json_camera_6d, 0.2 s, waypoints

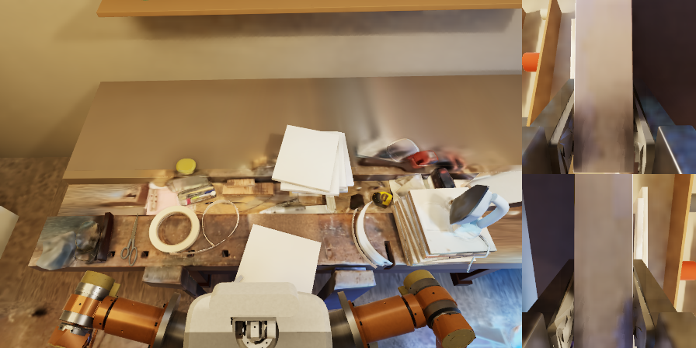R 163 478 1147, -13 -85 51, -2 -51 -86, 18. L -82 417 1189, 71 -61 35, 2 51 86, 18. Camera 1299, -2 -52 -85
{"right": {"position": [0.163, 0.478, 1.147], "rotation": [-0.991, 0.126, -0.051, -0.021, -0.513, -0.858], "gripper": 0.018}, "left": {"position": [-0.082, 0.417, 1.189], "rotation": [0.704, 0.601, -0.378, 0.024, 0.511, 0.859], "gripper": 0.018}}

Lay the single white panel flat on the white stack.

{"right": {"position": [0.163, 0.478, 1.147], "rotation": [-0.991, 0.126, -0.052, -0.021, -0.519, -0.855], "gripper": 0.000}, "left": {"position": [-0.083, 0.416, 1.188], "rotation": [0.704, 0.601, -0.378, 0.024, 0.511, 0.859], "gripper": 0.000}}
